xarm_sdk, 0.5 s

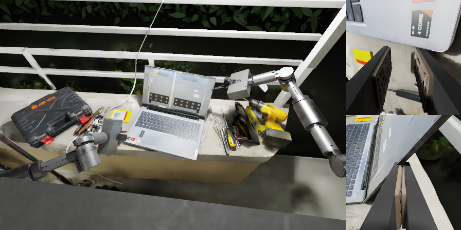R 717 -133 154, 18 80 -57, 97 -23 0, 0. L 486 302 29, 60 -6 -80, -79 10 -60, 21. Base. Head 7 51. Camera 85 9 722, 62 7 -78, 11 -99 0
right.set_servo_cartesian([717.0, -133.5, 154.1, -179.5, -55.2, 76.4])
right.set_gripper_position(0)
left.set_servo_cartesian([486.3, 302.4, 28.6, -143.2, 0.6, -96.9])
left.set_gripper_position(228)
base.move(0.0, 0.0, 0.0)
head.move(6.9, 51.4)

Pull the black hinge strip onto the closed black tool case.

right.set_servo_cartesian([721.4, -128.2, 154.1, -179.6, -55.2, 78.0])
left.set_servo_cartesian([476.8, 299.7, 27.9, -143.6, 0.6, -95.5])
left.set_gripper_position(225)
base.move(0.1, 0.0, 0.0)
